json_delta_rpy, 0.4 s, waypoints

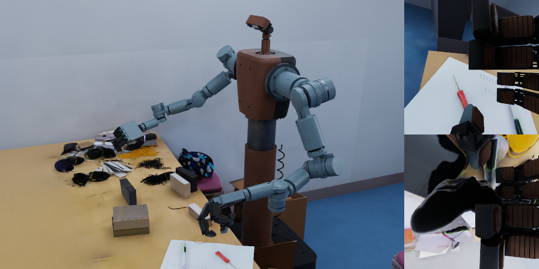R 618 -437 19, 25 -51 -83, -97 -12 -22, 26, tips -72 -77 104, -74 -111 111, -52 -123 110, -14 -80 59, 5 -92 53. L 472 608 92, -1 55 -84, 92 34 20, 37, tips -73 78 105, -76 124 112, -53 136 111, -12 83 61, 8 91 52. Camera 937 1743 893, -32 -88 -34, -94 34 0

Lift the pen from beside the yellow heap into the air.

{"right": {"position": {"x": 0.5, "y": -0.5, "z": -3.7}, "rotation": {"roll": 0.2, "pitch": 0.0, "yaw": 0.1}, "grip": 0.21, "index": {"index_x": -0.5, "index_y": -1.1, "index_z": 0.6}, "middle": {"middle_x": -0.5, "middle_y": -1.2, "middle_z": 0.5}, "ring": {"ring_x": 0.0, "ring_y": 0.2, "ring_z": -0.6}, "little": {"little_x": 0.0, "little_y": 0.0, "little_z": -0.1}}, "left": {"position": {"x": 0.2, "y": 0.0, "z": 0.2}, "grip": 0.26, "thumb": {"thumb_x": 0.4, "thumb_y": 0.2, "thumb_z": -0.2}, "index": {"index_x": 0.3, "index_y": -0.8, "index_z": -0.3}, "middle": {"middle_x": 0.3, "middle_y": -0.9, "middle_z": -0.2}, "ring": {"ring_x": 0.0, "ring_y": -0.1, "ring_z": -0.3}, "little": {"little_x": 0.0, "little_y": 0.1, "little_z": 0.3}}}
